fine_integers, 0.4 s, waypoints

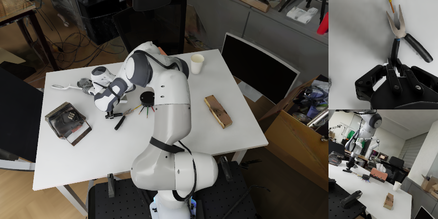R 543 292 19, 0 0 -100, -98 -19 0, 19. Camera -303 51 1146, 61 -4 -79, -7 -100 0
54304,29223,1944,24245,-19955,-43,1945

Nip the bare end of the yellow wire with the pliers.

54334,29265,3360,24285,-19884,-50,3554
